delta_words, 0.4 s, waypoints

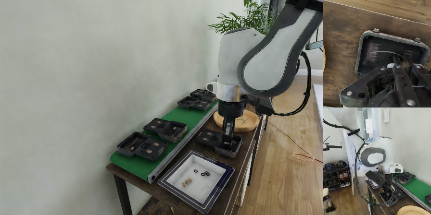R 189 367 473, 0 100 0, -40 0 -92, 11. Camera 390, -3 42 91, 100 7 0

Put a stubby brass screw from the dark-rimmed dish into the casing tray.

R up 21 tipaway 0 open 15
